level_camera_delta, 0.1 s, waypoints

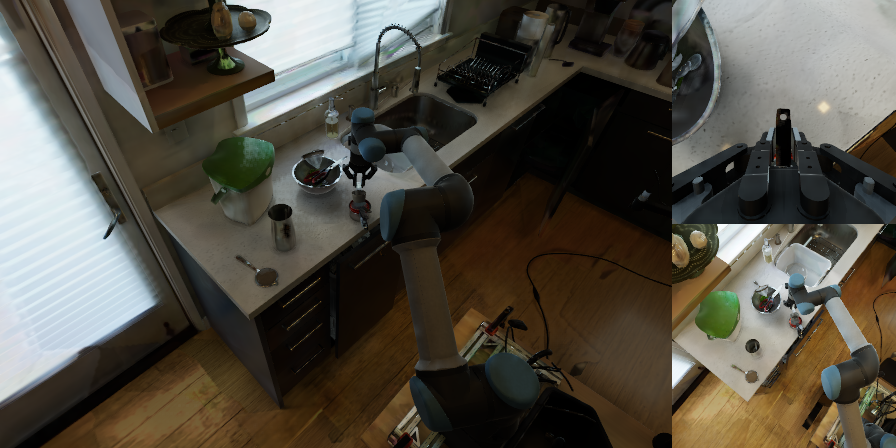R 88 988 1152, 0 100 0, 100 0 -2, 17. Camera 1079, 0 73 69, 100 0 0

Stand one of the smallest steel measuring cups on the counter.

R500491503499500500483
